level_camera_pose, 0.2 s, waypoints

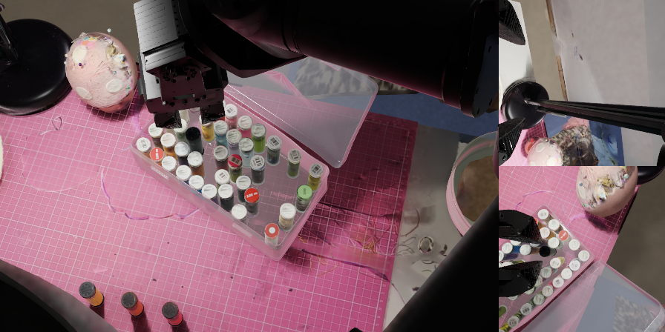R -82 764 381, -3 99 14, 98 0 18, 23. L -450 631 444, 38 59 71, 88 0 -47, 92. Camera 865, -1 92 39, 100 1 0
R479691345497599514598500518023 L388658361538559571588500453092

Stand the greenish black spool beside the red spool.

R479695345498599514599500515023
